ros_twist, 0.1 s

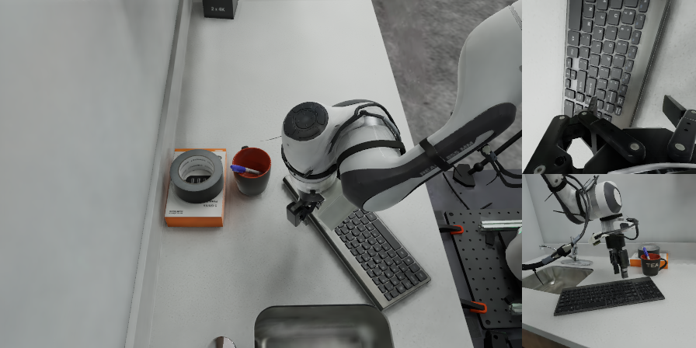R 516 -91 49, -18 -14 -97, 76 61 -23, 83. Camera 665 405 865, -3 -59 -81, -100 5 0

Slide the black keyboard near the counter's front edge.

twist: {linear: {x: 0.021, y: -0.021, z: 0.001}, angular: {x: 0.01, y: 0.02, z: -0.22}}
gripper: {position: 0.083}
